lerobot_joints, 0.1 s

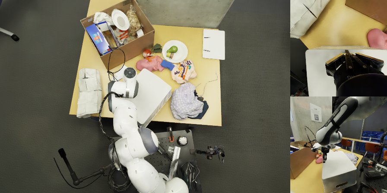R joints 33 48 -24 -93 33 142 124, 698 168 173, 12 9 -99, 75 -66 3, 0. Camera 276 76 1428, 25 -2 -97, -6 -100 0
{"j1.pos": 33.3, "j2.pos": 48.0, "j3.pos": -23.7, "j4.pos": -92.8, "j5.pos": 32.5, "j6.pos": 141.5, "j7.pos": 124.0, "grip.pos": 0}

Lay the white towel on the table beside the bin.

{"j1.pos": 32.9, "j2.pos": 53.0, "j3.pos": -22.9, "j4.pos": -88.9, "j5.pos": 32.9, "j6.pos": 140.3, "j7.pos": 126.1, "grip.pos": 0}
